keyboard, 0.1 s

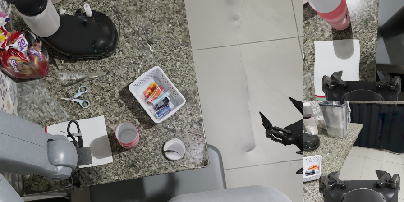R 324 1111 215, -35 56 75, 91 0 42, 89. L -205 1271 70, 7 100 1, 19 0 -98, 89. Camera 1350, 0 98 20, 100 0 0

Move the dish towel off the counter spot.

L> f2 x4
